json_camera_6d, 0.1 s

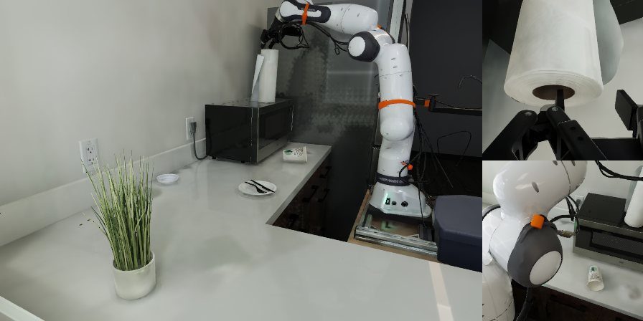R 136 -615 1606, -41 54 73, -80 17 -58, 54. Camera 447, 0 -96 -27
{"arm": {"position": [0.136, -0.615, 1.606], "rotation": [0.438, 0.822, -0.364, -0.799, 0.171, -0.577], "gripper": 0.054}}

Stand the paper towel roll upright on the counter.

{"arm": {"position": [0.131, -0.604, 1.620], "rotation": [0.436, 0.825, -0.359, -0.797, 0.169, -0.580], "gripper": 0.055}}
